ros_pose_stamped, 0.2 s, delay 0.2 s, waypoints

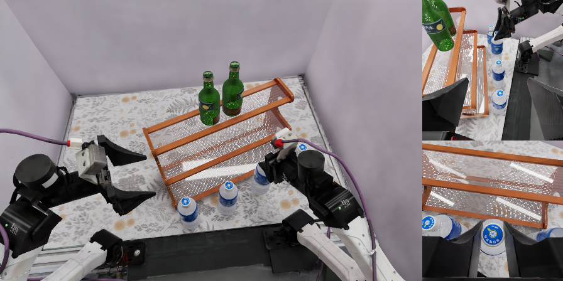R 178 -208 257, 82 44 -37, 48 -88 1, 29. L 90 109 419, 26 -96 -7, -96 -27 2, 92. Camera -179 -27 953, 54 -3 -84, -9 -100 -2
right_pose: {position: {x: 0.1781, y: -0.2082, z: 0.2568}, orientation: {x: -0.800, y: -0.207, z: -0.546, w: 0.135}}
right_gripper: {position: 0.0289}
left_pose: {position: {x: 0.0901, y: 0.1088, z: 0.4191}, orientation: {x: 0.585, y: -0.439, z: 0.539, w: 0.418}}
left_gripper: {position: 0.0917}

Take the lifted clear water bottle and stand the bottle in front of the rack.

right_pose: {position: {x: 0.1933, y: -0.2177, z: 0.2188}, orientation: {x: -0.813, y: -0.177, z: -0.541, w: 0.121}}
right_gripper: {position: 0.0000}
left_pose: {position: {x: 0.0901, y: 0.1088, z: 0.4207}, orientation: {x: 0.582, y: -0.439, z: 0.543, w: 0.417}}
left_gripper: {position: 0.0918}
